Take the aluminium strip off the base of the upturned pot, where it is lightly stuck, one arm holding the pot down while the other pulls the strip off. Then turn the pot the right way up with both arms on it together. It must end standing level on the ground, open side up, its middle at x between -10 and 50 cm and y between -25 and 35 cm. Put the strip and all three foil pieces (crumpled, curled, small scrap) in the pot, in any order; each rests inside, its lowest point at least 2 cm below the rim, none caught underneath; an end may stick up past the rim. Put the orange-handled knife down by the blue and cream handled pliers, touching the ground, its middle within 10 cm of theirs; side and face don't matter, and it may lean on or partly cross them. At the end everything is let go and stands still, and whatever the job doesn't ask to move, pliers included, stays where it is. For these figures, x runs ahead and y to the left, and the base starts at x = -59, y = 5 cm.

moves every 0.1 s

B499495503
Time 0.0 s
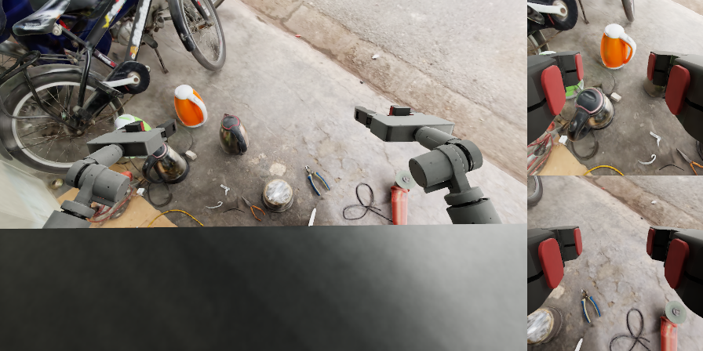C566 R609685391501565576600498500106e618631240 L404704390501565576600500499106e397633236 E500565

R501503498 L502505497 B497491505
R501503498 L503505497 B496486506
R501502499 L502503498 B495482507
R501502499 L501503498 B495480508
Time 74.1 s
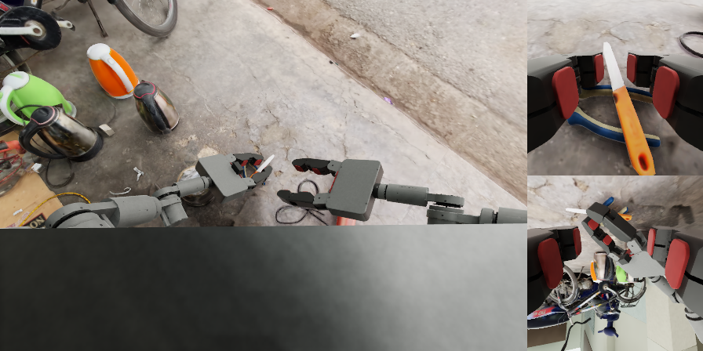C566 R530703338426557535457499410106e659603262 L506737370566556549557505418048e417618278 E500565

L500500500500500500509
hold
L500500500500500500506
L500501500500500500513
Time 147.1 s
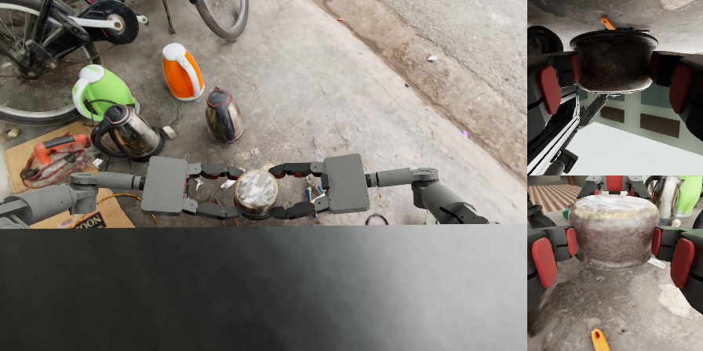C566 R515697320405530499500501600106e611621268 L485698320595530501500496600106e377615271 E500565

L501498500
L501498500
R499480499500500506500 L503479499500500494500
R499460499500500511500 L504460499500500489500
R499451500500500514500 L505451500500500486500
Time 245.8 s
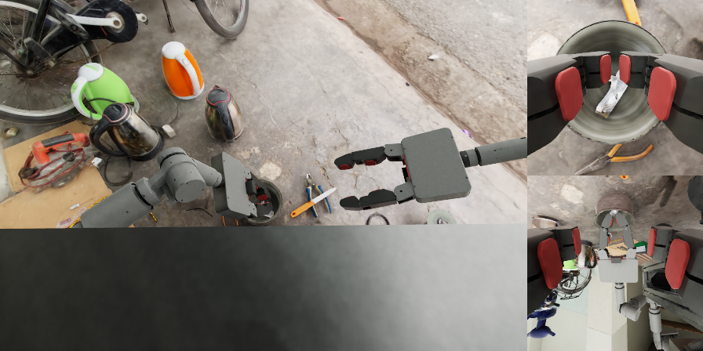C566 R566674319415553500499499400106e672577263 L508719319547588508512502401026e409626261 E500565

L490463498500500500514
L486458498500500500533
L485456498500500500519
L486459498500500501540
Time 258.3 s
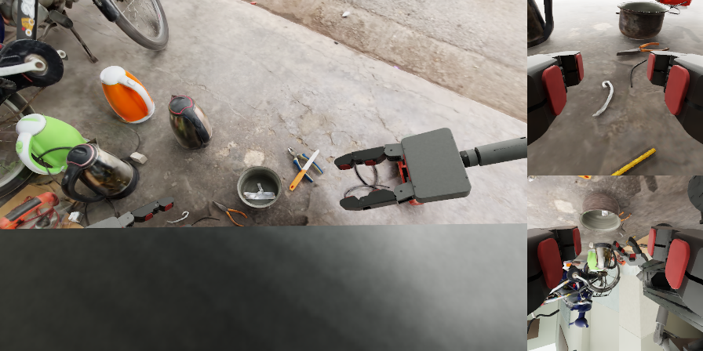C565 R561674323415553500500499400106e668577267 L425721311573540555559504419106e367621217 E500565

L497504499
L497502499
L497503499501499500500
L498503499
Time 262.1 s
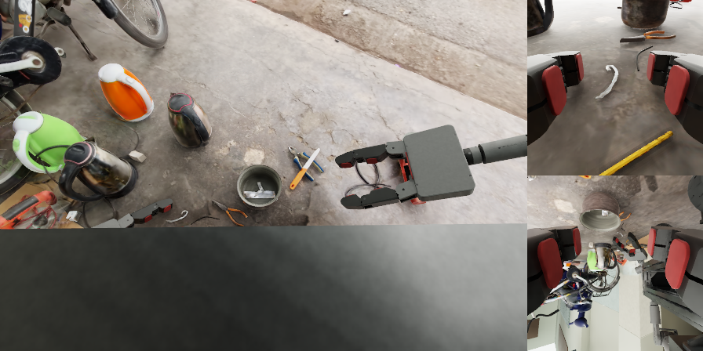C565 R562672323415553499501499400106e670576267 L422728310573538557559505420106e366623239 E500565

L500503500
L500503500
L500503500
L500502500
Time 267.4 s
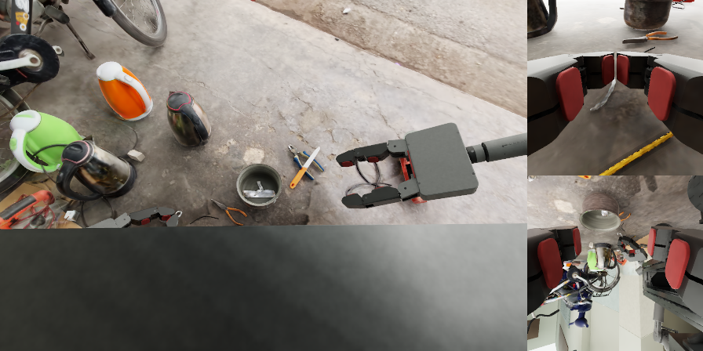C566 R561669322415553501499499400106e669574264 L420723312573538557559505420015e364622228 E500565

L498498499500499500514
L498498499500499499509
L498499499
L497499500500499500517e502501497
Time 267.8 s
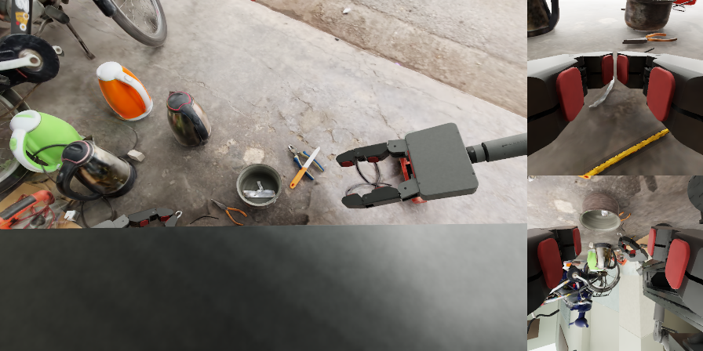C566 R561669322415553501499499400106e669574264 L419723311573538557561504421025e364622226 E500565

L497500499500500500524e502501496
L497501499
L497501498500500500515e498500501
L497500499e499499498
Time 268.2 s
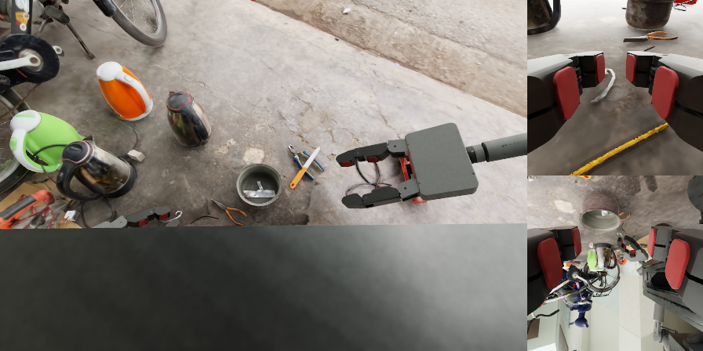C566 R561669322415553501499499400106e669574264 L418723310572538558561504421028e364622227 E500565

L497501499
L499502500500500500527
L500503500500500500505
L500503501500500500505
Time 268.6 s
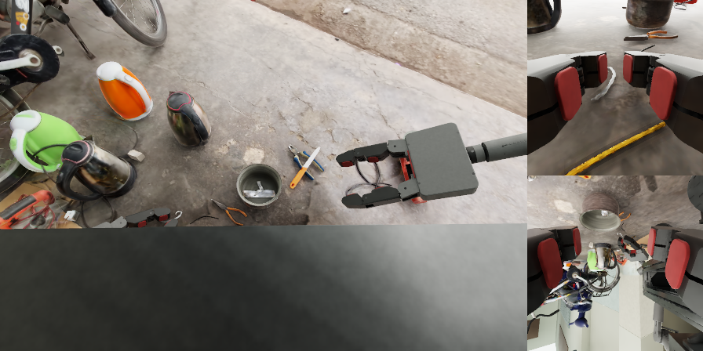C566 R561669322415553501499499400106e669574264 L417724310572538558561503421043e364622229 E500565

L500502501500500500514
L500502501
L500504500500501500513
L500502500
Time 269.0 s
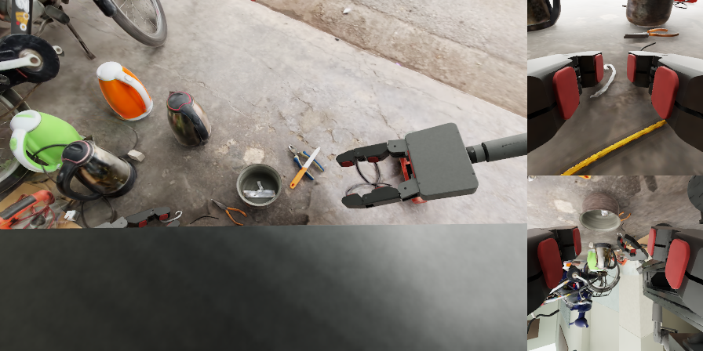C566 R561669322415553501499499400106e669574264 L417726310572538558561503421037e364622233 E500565

L500500502e502501501
L500501501500500500521e503502500
L500502501e502501502
L500502500501500500508
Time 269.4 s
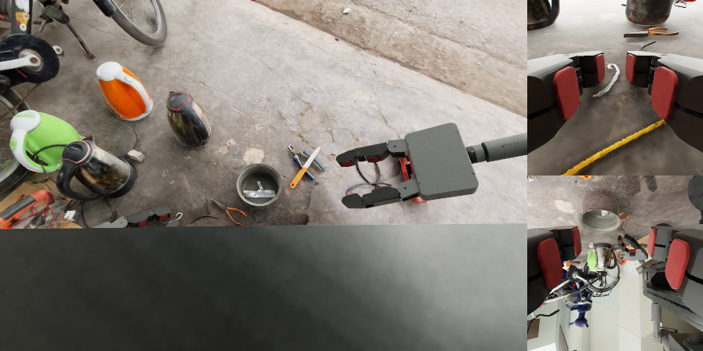C566 R561669322415553501499499400106e669574264 L417726310573538557561503421047e364622236 E500565

L500502500501500500507
L500502501e500500504
L500502501500500500517e500500503
L499502501e500500502
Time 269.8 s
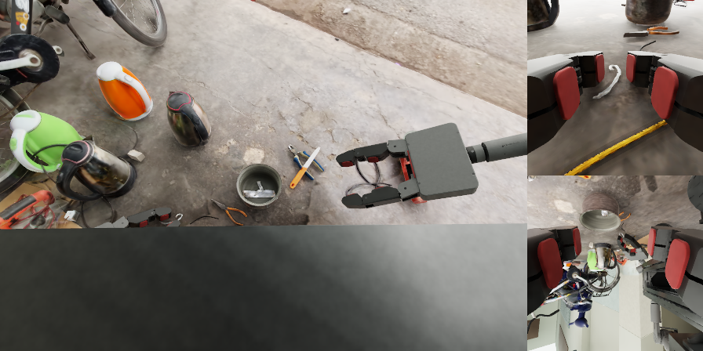C566 R561669322415553501499499400106e669574264 L418726310572538557561504421042e363622239 E500565

L500502500
L499503500500500500511
L499503500
L499503500
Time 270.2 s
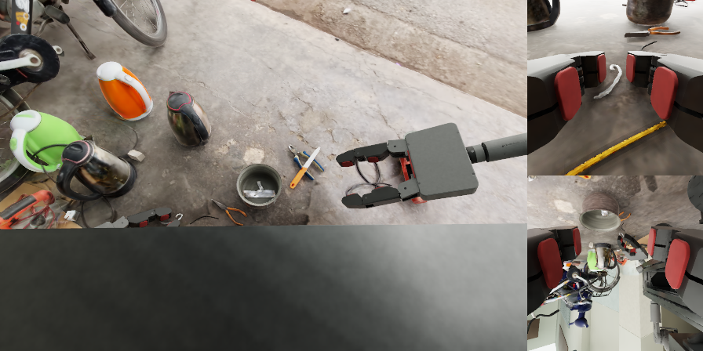C566 R561669322415553501499499400106e669574264 L418726310572538558561504421044e363622240 E500565

L500503500
L500500500
hold
L500500500
hold
L499502500
L499503499
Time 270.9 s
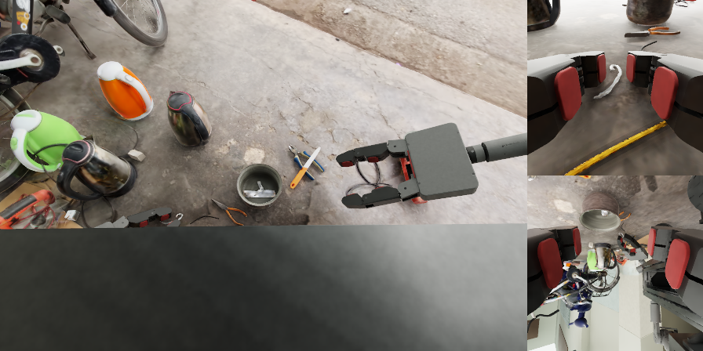C566 R561669322415553501499499400106e669574264 L418726310572538558561504421045e363622240 E500565

L499502499
L499502500
hold
hold
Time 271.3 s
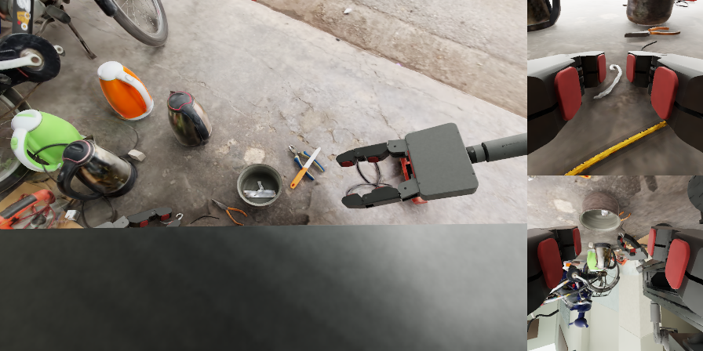C566 R561669324415553500500499400106e669573267 L418726311572538558562504421045e364621241 E500565

hold
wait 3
L499502500500500500490
L499502500500500500490
L500501499
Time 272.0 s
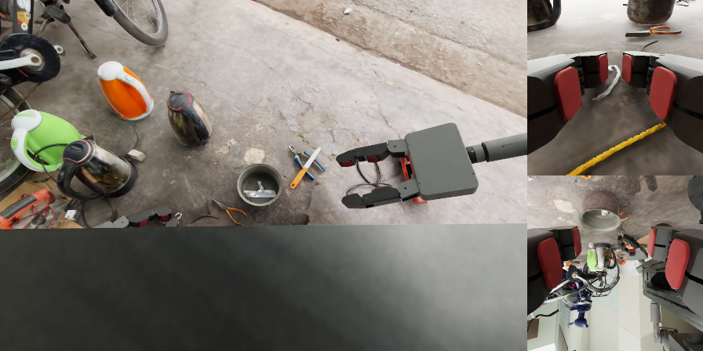C566 R561669324415553500500499400106e669573267 L418726312572538559562505421032e364621241 E500565

L500502499500500500492
L499503499500500500484
L499503500
L500502500500500500511
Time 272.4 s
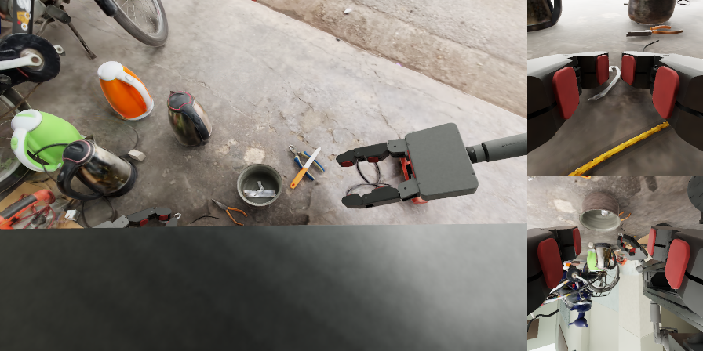C566 R561669324415553500500499400106e669573267 L417726312571538559562505422016e364621241 E500565

hold
hold
L499502499500500500511
hold
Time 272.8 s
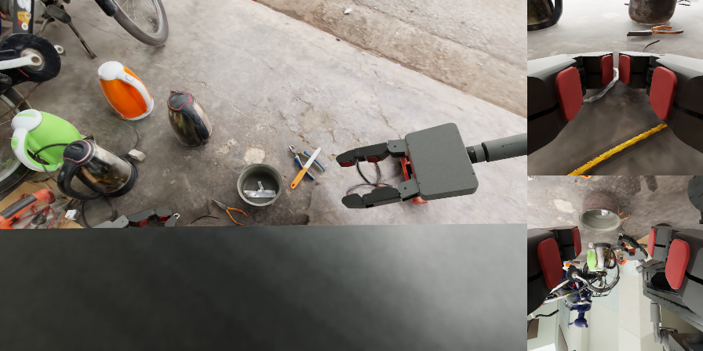C566 R561669324415553500500499400106e669573267 L417726312571538559562505422011e364621241 E500565

L500501499500500499505
L500501500500500499511
hold
L500501500501501500511
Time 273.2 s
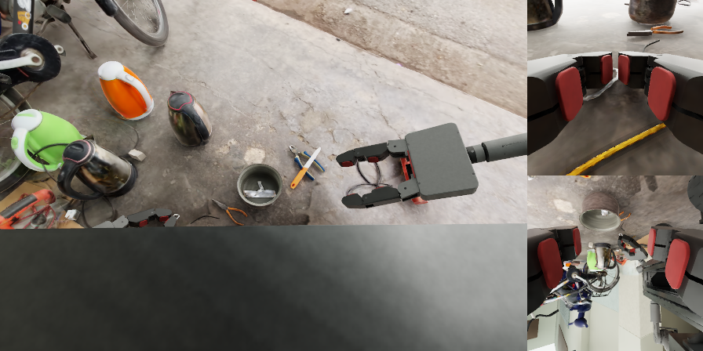C566 R561669324415553500500499400106e669573267 L417726312571538559562505422013e364621241 E500565

hold
L500502499500500499507
hold
hold
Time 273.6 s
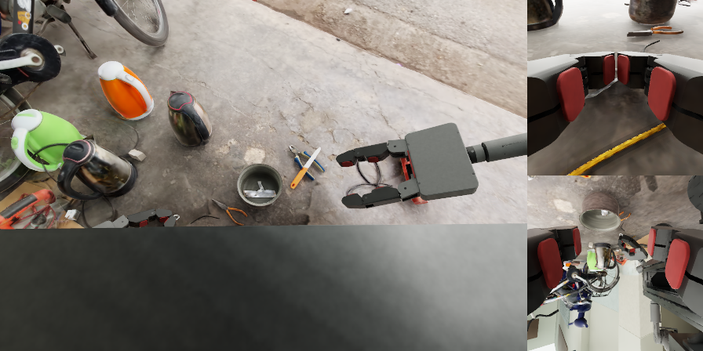C566 R561669324415553500500499400106e669573267 L417726312571538559562505422013e364621241 E500565

L500502499501501500507
L499501500501500500508
L499501500
L500502499500500499507
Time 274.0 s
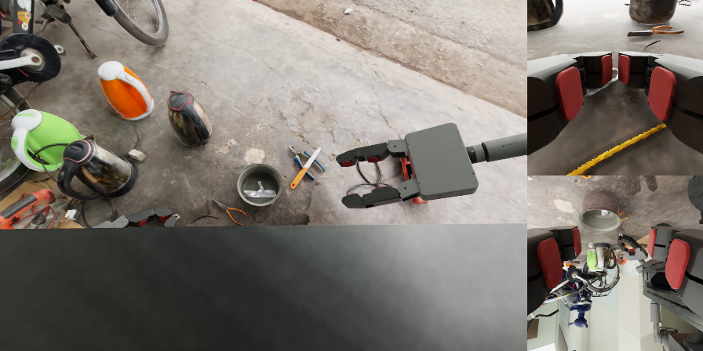C566 R561669324415553500500499400106e669573267 L417726312571538559562505422015e364621241 E500565

L500502499500501499511
hold
hold
hold
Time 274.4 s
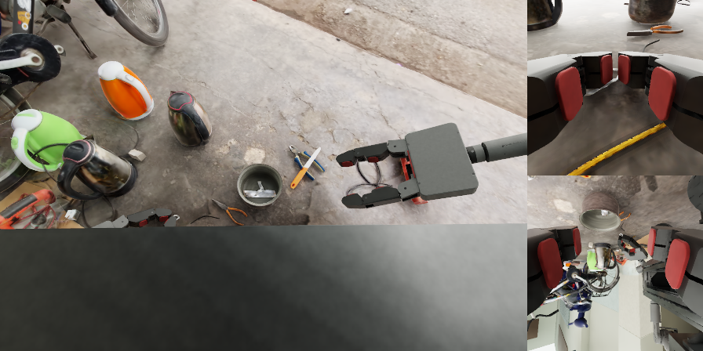C566 R561669324415553500500499400106e669573267 L417726312571538559562505422015e363621241 E500565

hold
hold
hold
hold
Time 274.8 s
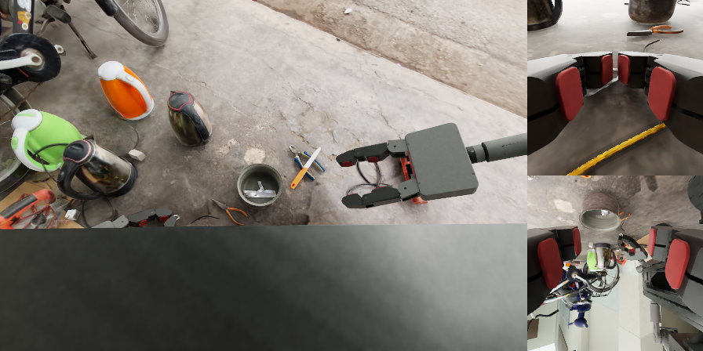C566 R561669324415553500500499400106e669573267 L417726312571538559562505422013e363621241 E500565

L500502499500500500493
L500503499500500500493
L500503499500500500496
L500502500
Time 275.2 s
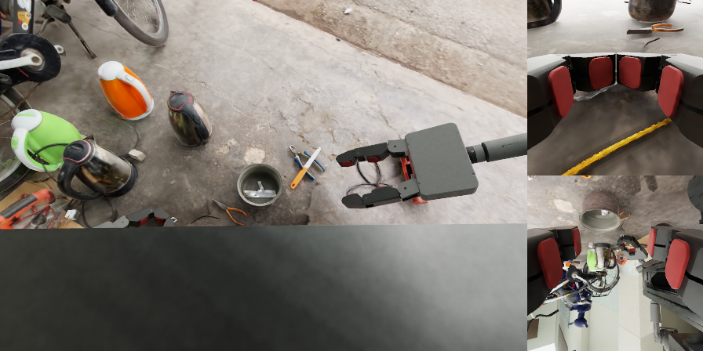C566 R561669324415553500500499400106e669573267 L417727312571539559562505422002e364621241 E500565

hold
L500502500500500500505
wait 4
L502501505500496500490
L504501511501492499499
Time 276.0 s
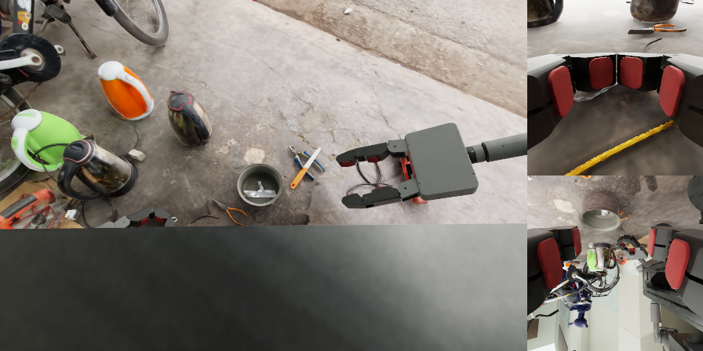C566 R561669324415553500500499400106e669573267 L418728313569538561565504424002e365621240 E500565

L506500513501490500499e517502483
Re498497503 L506500512501490500500e522503463
L504500511500493500500e520504461
L504500513500496500500e516506467
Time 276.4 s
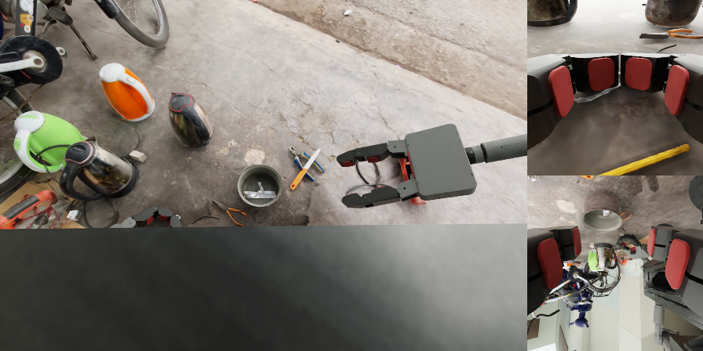C566 R561671322415553500500500400106e668575265 L419731314561538569574504432000e371625229 E500565

R500503500 L503501510500497500500e512505471
R500503500 L503501510500497500500e510505480
L503499513e511505480
L503501511500498501500e510504482
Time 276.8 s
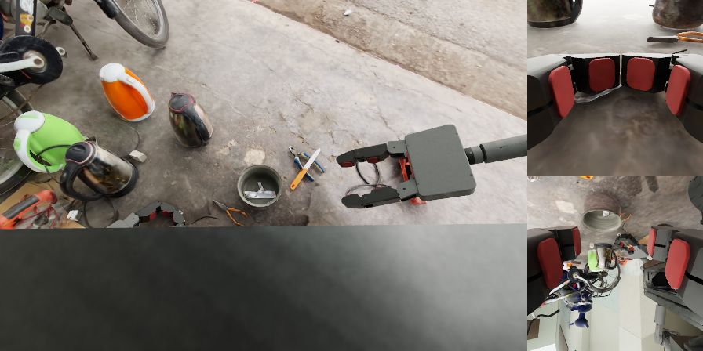C566 R561672322415553500500499400106e668575265 L420731319559538572576505435000e376627225 E500565

L504500511e510504483
L505501512500498500500e510504486
L505500511500498500500e508504489
L505499512e507504490
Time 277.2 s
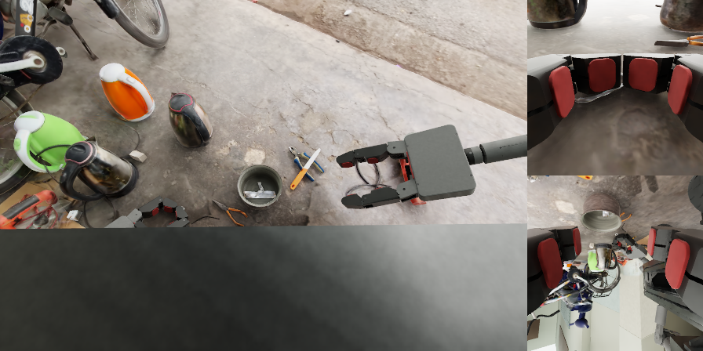C566 R561672322415553500500499400106e668576265 L421732324557538573578505437000e379627223 E500565

L507501511e505504495
L507500510e503504498
L507499510500501500500e503504499
L508500510e504504500
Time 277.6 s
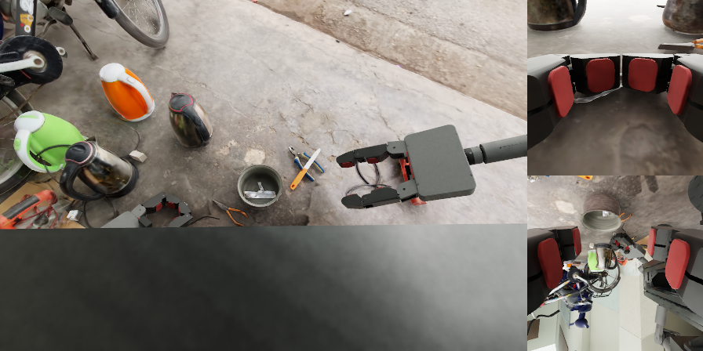C566 R561672322415553500500499400106e668576265 L424732328557538573578505437000e380628224 E500565

L508500510e503504500
L503496504e502503490
L498492499e501501481
L495487495501502499530e497500483
